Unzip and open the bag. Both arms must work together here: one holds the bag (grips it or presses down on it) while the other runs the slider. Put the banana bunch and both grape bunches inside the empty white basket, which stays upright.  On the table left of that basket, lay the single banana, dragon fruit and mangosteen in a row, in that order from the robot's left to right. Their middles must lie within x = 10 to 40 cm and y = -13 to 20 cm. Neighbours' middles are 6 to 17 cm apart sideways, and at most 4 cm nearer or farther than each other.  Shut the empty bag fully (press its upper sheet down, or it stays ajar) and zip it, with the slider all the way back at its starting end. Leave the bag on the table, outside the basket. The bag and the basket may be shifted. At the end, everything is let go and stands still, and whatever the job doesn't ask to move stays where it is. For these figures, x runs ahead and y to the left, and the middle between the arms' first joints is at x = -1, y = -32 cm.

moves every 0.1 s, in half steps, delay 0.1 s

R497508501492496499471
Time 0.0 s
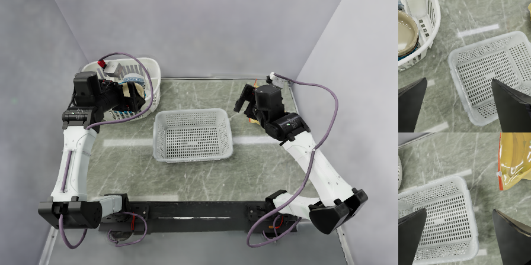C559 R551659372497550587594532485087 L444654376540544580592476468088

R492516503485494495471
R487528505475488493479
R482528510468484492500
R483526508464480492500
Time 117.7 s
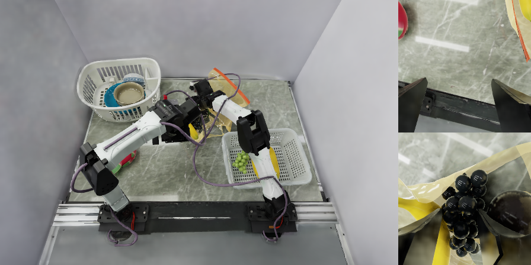C559 R496728408454581536585530543047 L474686349480588542597513519087

L491476525520494509500
L491480525518494508500
L489486519515496507500
L489492515510496507500
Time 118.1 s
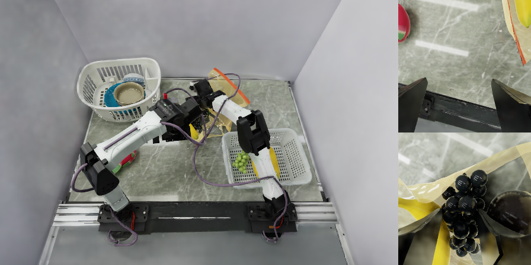C559 R496728408454581536585530543047 L474684351478586546597513521087

L491496509506498505500
L496498505
hold
hold
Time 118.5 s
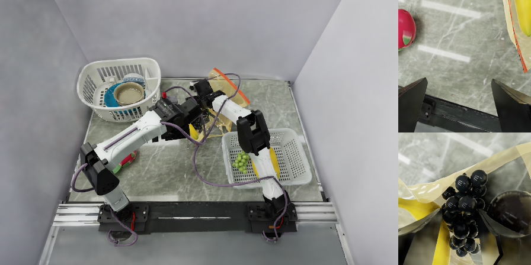C559 R496728408454581536585530543047 L473683352475583549596515523087

hold
hold
R500500500500500500460
R500500500500500500460
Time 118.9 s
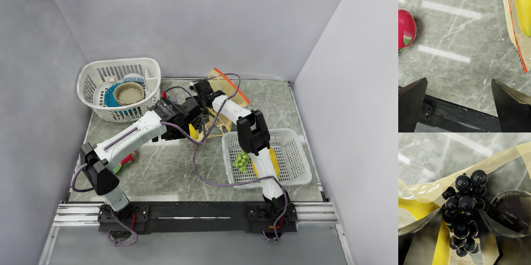C559 R496728408454581536585530543045 L473683352475583550596515523087

R500500500500500500460
R500500500500500500460
R500500500500500500460
hold
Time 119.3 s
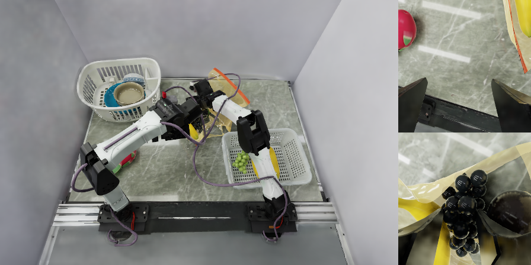C559 R496728408454581536585530543044 L473683352475583550596515523087

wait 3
R500484500502500501490 L501502498498500499462
R500468500503500503490 L501502498498500499462
R500454500506500505490 L501502498498500499473
R500438500508500506490
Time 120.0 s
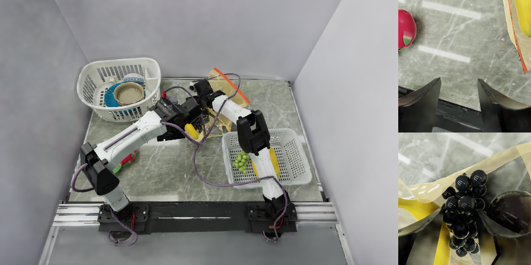C559 R496728408454581536585530543044 L473683352475583550596515523050

R502418501510500507490
R502406501510500507460
R502390501510500507460
R501376503512500508460
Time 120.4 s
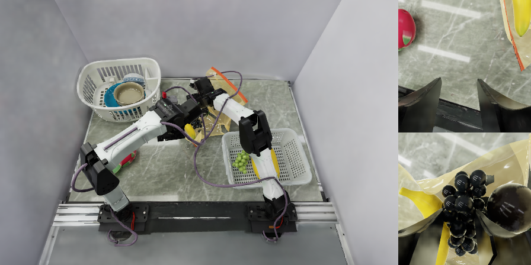C559 R497721408453580537585530543040 L473683352476584549596515523049

R498370504513500510490
R503364499513500510490
R505366494511500509490
R508366493511500509490
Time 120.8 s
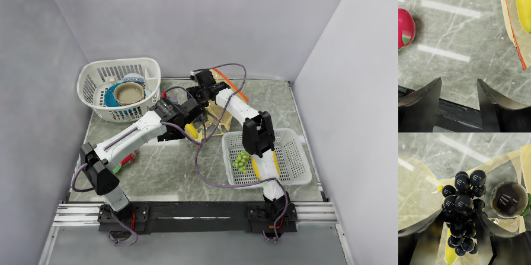C559 R496709409451577541584530545040 L473683352476584549596515523049

R508396493507500508490
R525416470505504504490
R542432446501506503490
R556440429497508501490
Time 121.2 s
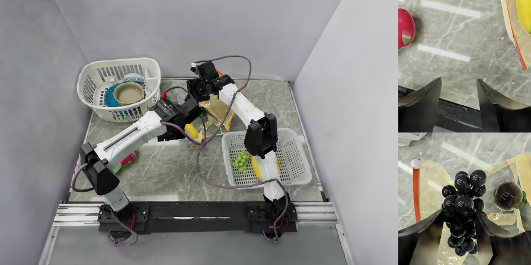C559 R498697406449575543584531545040 L473683352476584549596515523049

R562444427499510502490
R560452431501512503490
R562468431502512501490
R546480457504510502490
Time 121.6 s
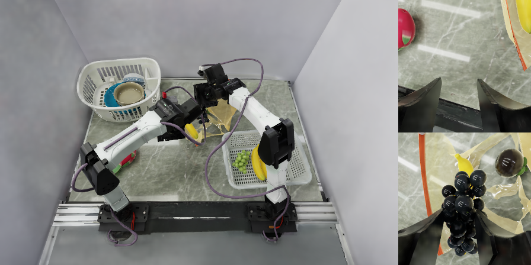C559 R505690393451576542585532542040 L473683352476584549596515523049

R543480463504510502490
R546480462505512502490
R557484447502514501490
R547480460504512502490
